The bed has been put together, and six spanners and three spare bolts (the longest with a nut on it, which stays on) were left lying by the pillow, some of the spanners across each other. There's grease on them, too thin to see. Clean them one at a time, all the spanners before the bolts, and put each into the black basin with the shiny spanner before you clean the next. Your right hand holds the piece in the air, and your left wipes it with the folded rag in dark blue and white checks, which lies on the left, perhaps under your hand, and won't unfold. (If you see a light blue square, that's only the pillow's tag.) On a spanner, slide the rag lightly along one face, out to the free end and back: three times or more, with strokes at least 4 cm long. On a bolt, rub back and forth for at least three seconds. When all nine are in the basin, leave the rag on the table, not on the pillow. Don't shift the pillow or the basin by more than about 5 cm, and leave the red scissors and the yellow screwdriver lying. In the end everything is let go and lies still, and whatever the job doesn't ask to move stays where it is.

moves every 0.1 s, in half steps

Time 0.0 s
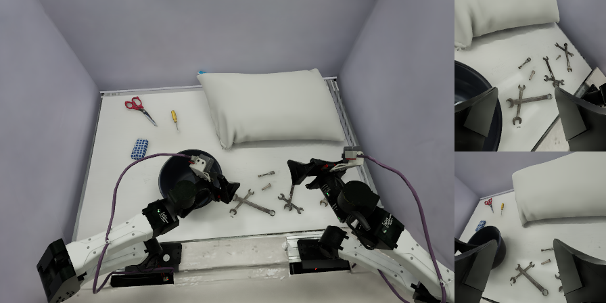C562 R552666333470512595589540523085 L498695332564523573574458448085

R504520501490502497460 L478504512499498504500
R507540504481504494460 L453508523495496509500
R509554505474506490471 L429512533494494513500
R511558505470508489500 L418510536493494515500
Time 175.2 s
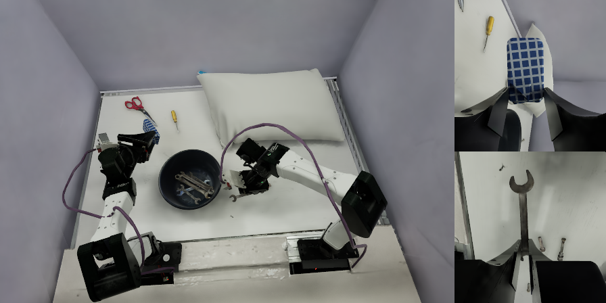C562 R521721326468594487475505597011 L429696370511525596525406521051

R503408518509550513490 L589494460500528500490
R504414520509546511490 L586496459500528500490
R506418523509544511490 L584504458498528501490
R506418523511544514490 L584512456496526501490
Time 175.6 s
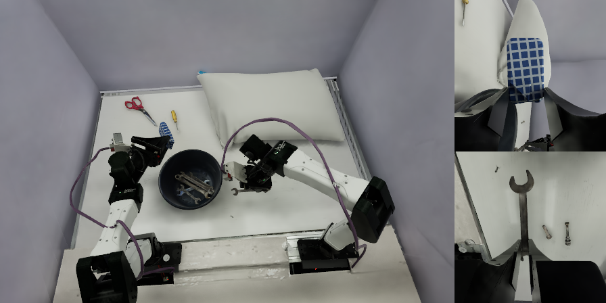C562 R523713327467594495498504600011 L445694364528523593528405515051

R508418523511542514490 L587510455496528501490
R502426520511532514490 L558508467496518501490
R502426521512532514490 L555506471496516501490
R504426522512532514490 L559508470495518503490
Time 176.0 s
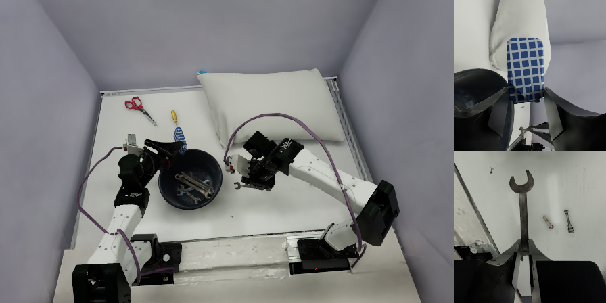C562 R524709328468595500512504599011 L455694359538522590530405511051

R510422522512536514490 L576510462495522503490
R506426523512528516490 L552508472497516503490
R506424523514530517490 L548510473497512503490
R508426521512532514490 L550510473497512503490
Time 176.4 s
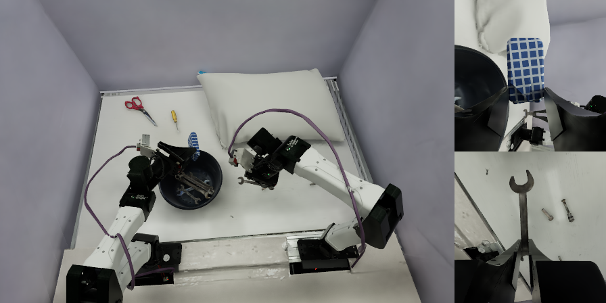C562 R527705329469595505526503597011 L467694354550523583531405507051

R510422522512536514490 L571508465498518501490
R506428521514530515490 L551506476498514501490
R508428521514530515490 L546506478498512501490
R511428520515532513490 L550504480498512501490
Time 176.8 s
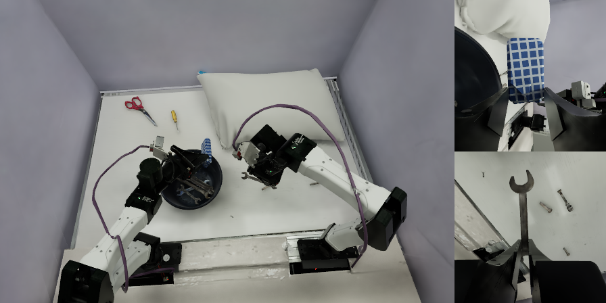C562 R529701329471595510541503591011 L478695348561524576532405504051

R514422523515536513490 L569504473498518501490
R508428521514530515490 L552500480500512500490
R511428518514530515490 L550492488502510501490
R514426517515532513490 L556482488505512497490
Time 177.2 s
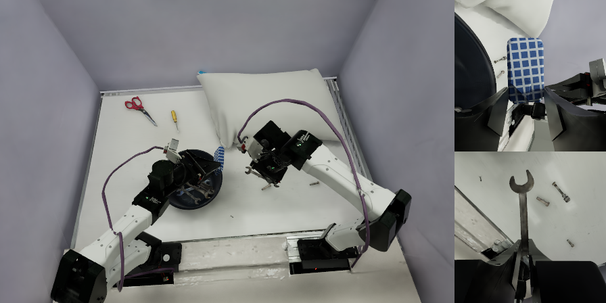C562 R531697330473595515553502585011 L488698342569527567534406503051

R517422520515536513490 L572482482507516498490
R513428521515530513490 L555474490507512498490
R515430519515532513490 L554464493510510495490
R518430516515534513490 L562454496512512493490
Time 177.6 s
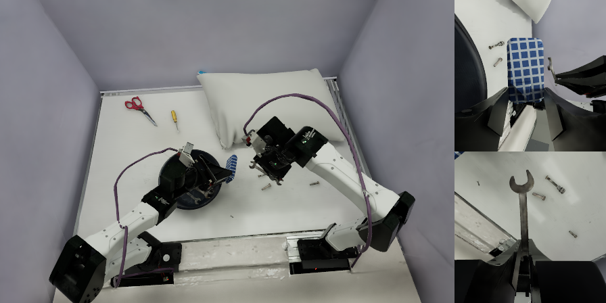C562 R533692331476595519564501577011 L498701337576529558536407501051

R520426517515538513490 L579456488511516493490
R516432517515530513490 L562460494510512495490
R518430518517530512490 L559456497511512493490
R520430517515532511490 L566452497511514493490
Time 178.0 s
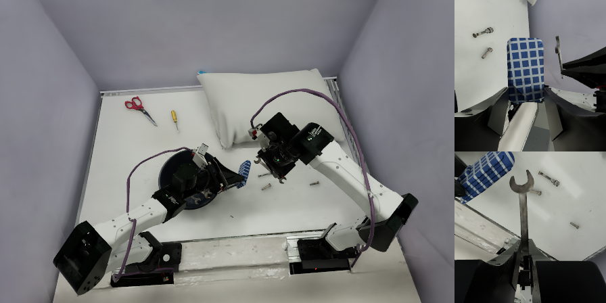C562 R535688332479595523574500567011 L508701333582530550536407497051

R522426517515536511490 L583450489509518492490
R518436518515530511490 L567454491509514492490
R512450514514520510490 L561452493509512492490
R507462511512512508490 L557452496509512492490
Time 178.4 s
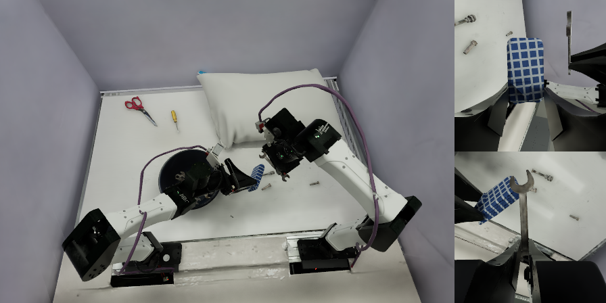C562 R537684333482595526581499559011 L517700329586529542535407493051

R505464512514508510490 L563450498507514492490
R502464515515506511490 L561454493507514492490
R499464516515504511490 L545458495507510492490
R498464514515504511490 L539458497507510492490
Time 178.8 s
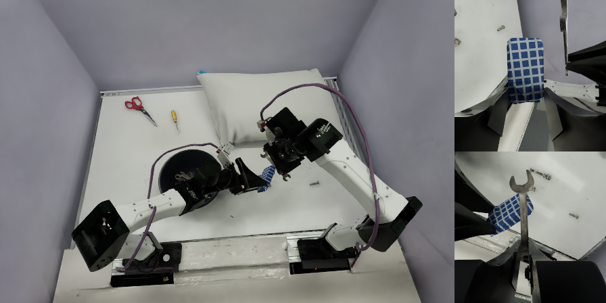C562 R538682333482594527582499557011 L525698328589529535534407490051

R497470511514502510490 L534456500507508492490
R498482508508500507490 L533456502507508492490
R496494507 L531458501506506493490
R496502507 L530462499506506493490
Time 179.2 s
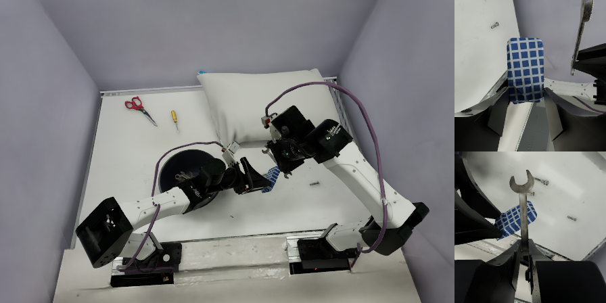C562 R539679334479592532583499556011 L529696327590528532533406489051

R494504507 L529464500506506493490
R494504505 L527466500504506495490
R497506503 L522468503504506495490
R498506501 L516468503506504495490
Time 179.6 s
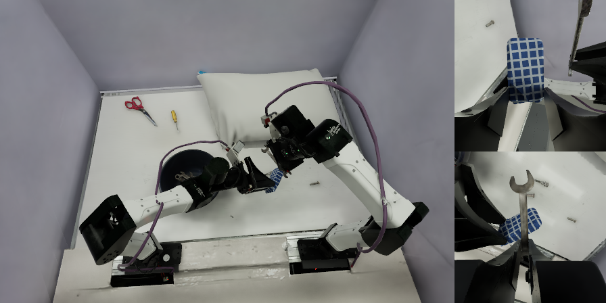C562 R538679335478592533583500556011 L531695326591527530532406488051

R498506501 L511472503506502495490
R500504500 L509474505
L509474505
L509474505
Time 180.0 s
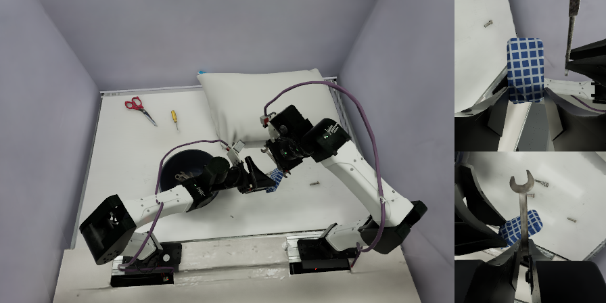C562 R538679335479592532583499556011 L531694326592527530531406487051

L507478504
L506486502
hold
hold
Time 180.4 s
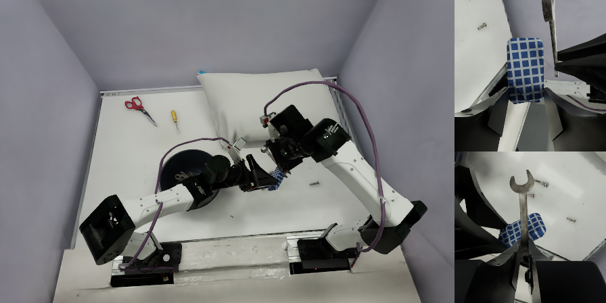C562 R538679335479592532583499556011 L533691327592524530529405486051

hold
L499504502
hold
hold
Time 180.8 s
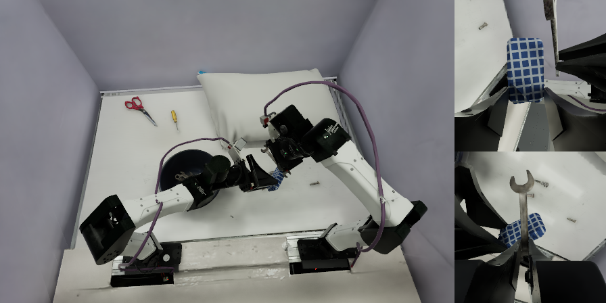C562 R538679335479592532583499556011 L533691327592525530530406485051

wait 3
L499482502500494500490
L498466501502490499490
L498450501502490499490
L496438501503492497490
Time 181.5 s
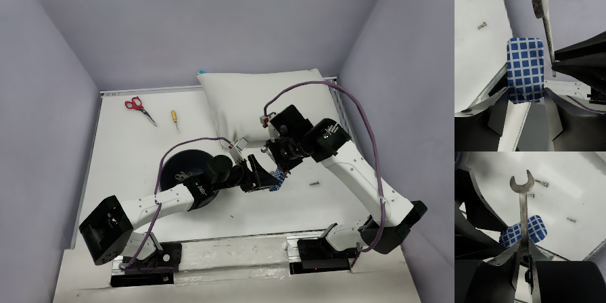C562 R538679335479592532583499556011 L533689326592525531531406485051

L487446517501490496490
L479464527501488496490
L465472552502480494490
L452474575502474494490
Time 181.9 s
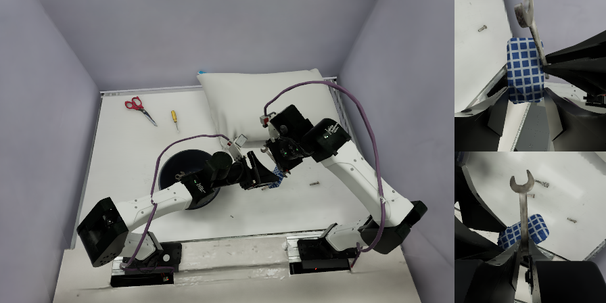C562 R538679335479592532583500556011 L532687329590527533533406487051

L456474570502476494490
L451476571502474492490
L450476568504474493490
L455478558502478494490
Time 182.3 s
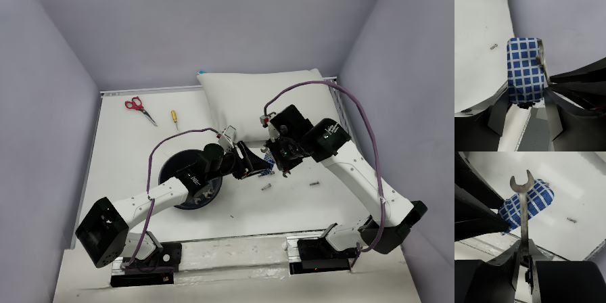C562 R538679335479592532583500556011 L527687338586527542534407490051

L460478551502480494490
L466478538502484492490
L483476514504492493490
L497474495504498493490
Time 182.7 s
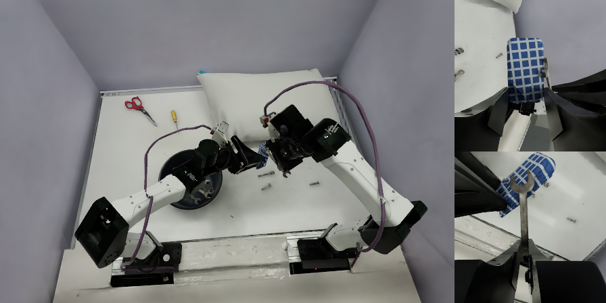C562 R538679335479592532583500556011 L523687344583528548535407493051

L520472462504508493490
L535472440504516493490
L540470429504518493490
L539470426502518492490
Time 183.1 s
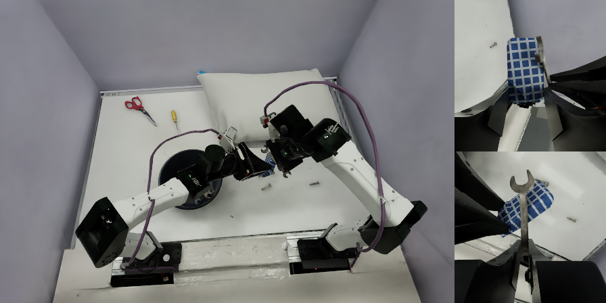C562 R538679335479592532583500556011 L528687336587528541534407490051

L535468427502518492490
L531468432502516492490
L524468440502514492490
L519466449503512490490
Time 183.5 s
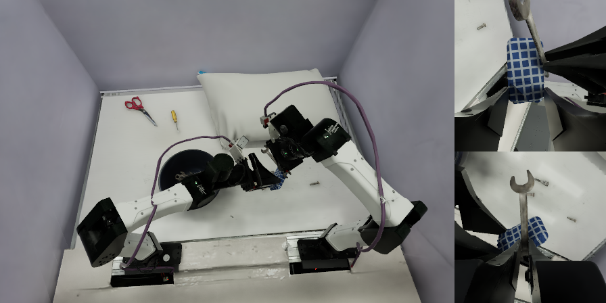C562 R538679334479593532583499556011 L534687325591528531533407486051

L503468484502502492490
L488470513503494490490
L470470550503484490490
L457472575502476492490
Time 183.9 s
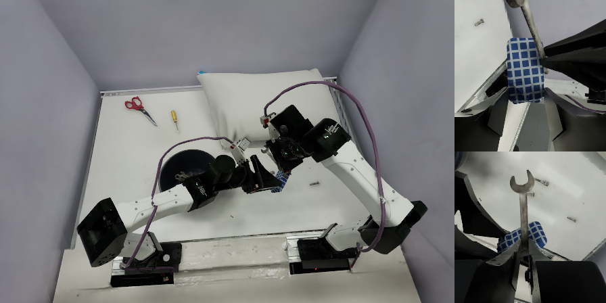C562 R538679335479593532583499556011 L534687326591528532533407486051

L452474582502474492490
L449474581502474492490
L447474578503474490490
L448476574503476490490
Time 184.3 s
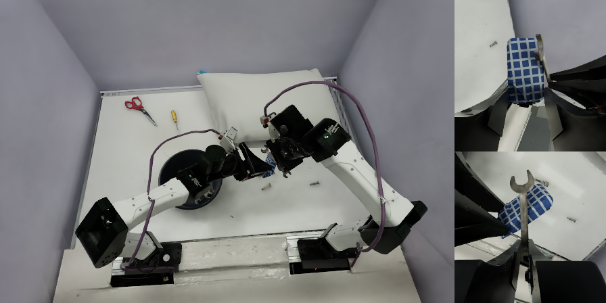C562 R538679335479592532583500556011 L527687338586528543535407491051

L452476563505478491490
L458476550504482493490
L482476518504492493490
L500476494504498493490
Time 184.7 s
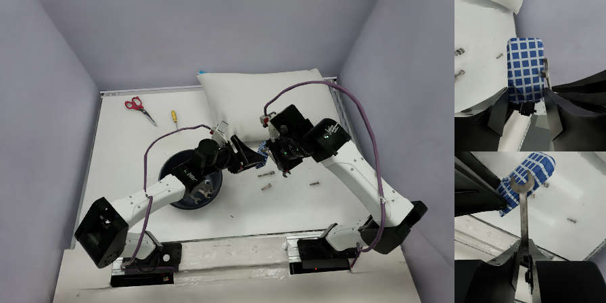C562 R538679335479592532583500556011 L522687345583528549536407493051

L522474461505510491490
L536472438505516491490
L540472431503518490490
L539472426503520490490
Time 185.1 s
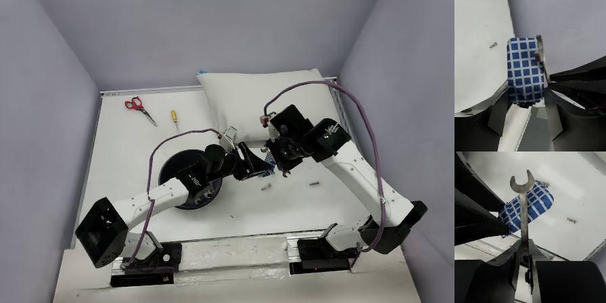C562 R538679335479592532583500556011 L528687336587528541535407490051

L535470427503518490490
L532470430503518490490
L525468437503516490490
L520468448503512490490
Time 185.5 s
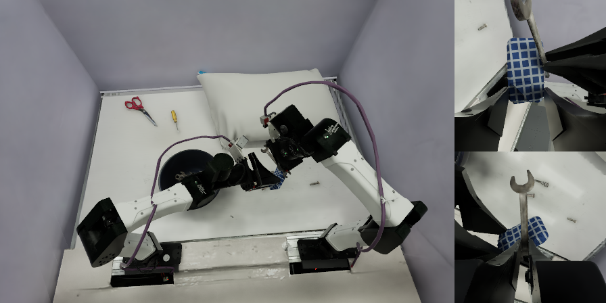C562 R538679335479592532583500556011 L533687326590528532534407486051

L503468482503502490490
L490470514503494490490
L470472551503484490490
L456472577502476492490
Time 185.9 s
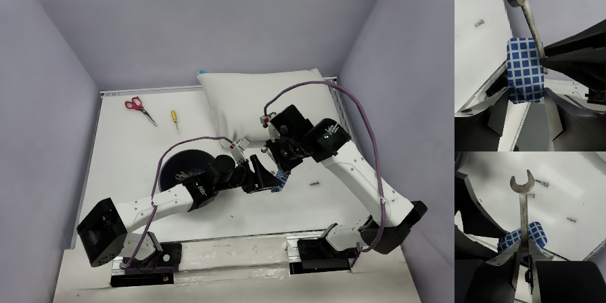C562 R538679335479592532583500556011 L533687326591528532534407486051

L452474582502474492490
L449474579502474492490
L448476576503474490490
L449476572503476490490
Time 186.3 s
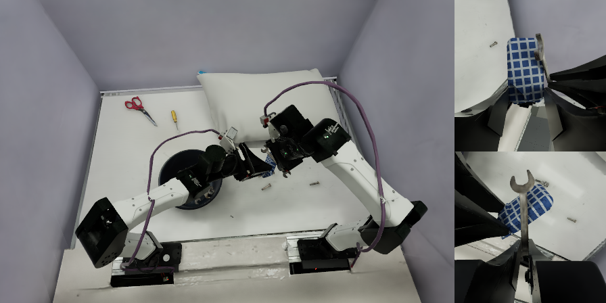C562 R538679335479592532583500556011 L527687338586528543535407491051

L452476563503478490490
L457478552502482492490
L480478519502492492490
L499476496504498493490
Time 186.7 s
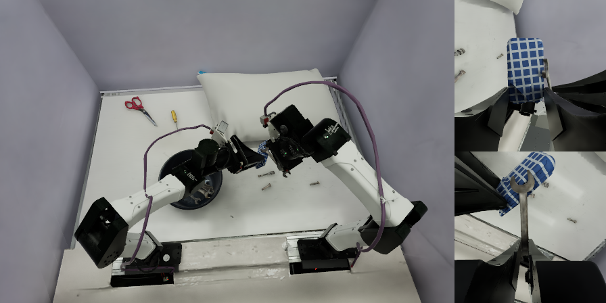C562 R538679335479592532583500556011 L522687345583528549536407493051

L523474459505510491490
L536472438505516491490
L543470427503520490490
L540470424503520490490
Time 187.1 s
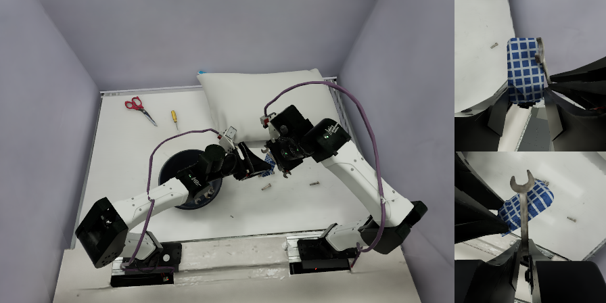C562 R538679334479593532583499556011 L528687336587528541535407490051

L535468425503520490490
L532468428503518490490
L526468435503516490490
L520468448503514490490
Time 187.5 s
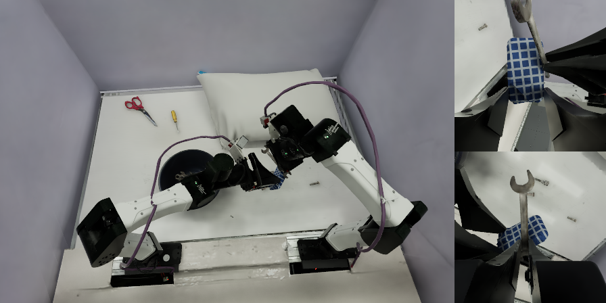C562 R538679334479593532583499556011 L534687325591528532534407486051

L503468482503504490490
L490470514503494490490
L471470548503484490490
L459472573503478490490
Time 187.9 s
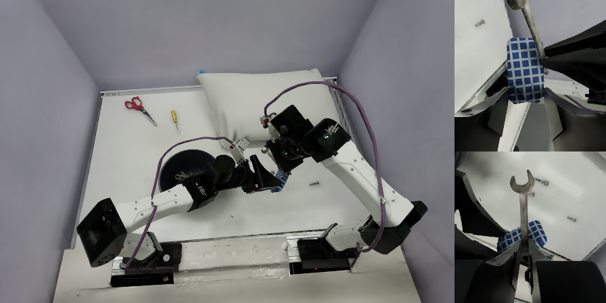C562 R538679334479593532583499556011 L533687326590528532534407486051

L452472582503476490490
L449474581503474490490
L448476576503476490490
L452476569503478490490
